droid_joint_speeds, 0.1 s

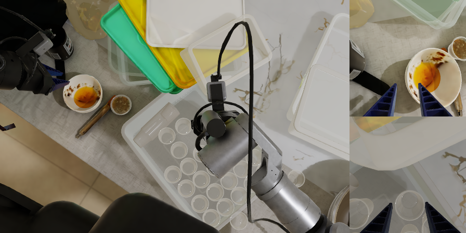R joints -53 -29 50 -106 -37 84 -52, 405 -6 61, 39 24 -89, 53 -85 1, 47. L joints 13 58 19 -103 88 67 119, 324 391 75, 44 -41 -80, -41 -88 22, 33. Camera 147 -19 1065, 21 10 -97, 44 -90 0

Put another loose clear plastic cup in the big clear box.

[0.05, -0.49, -0.22, -0.38, -0.47, -0.03, -0.45, 0.53, 0.00, 0.00, 0.00, 0.00, 0.00, 0.00, 0.00, 0.69]
